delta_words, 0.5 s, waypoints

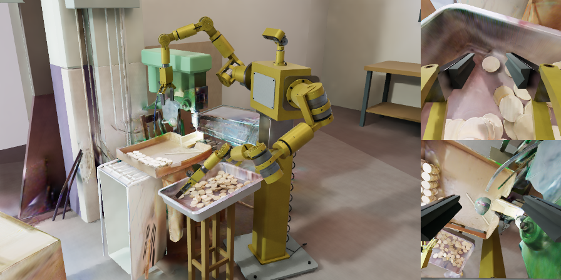R -258 562 2179, 1 100 2, 41 -2 91, 91. L -148 893 1668, -56 76 33, 43 -7 90, 52. Camera 1468, 0 34 94, 100 0 0

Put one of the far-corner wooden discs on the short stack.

R away 2 tipaway 0 L left 3 down 1 away 2 tipnear 1 close 40
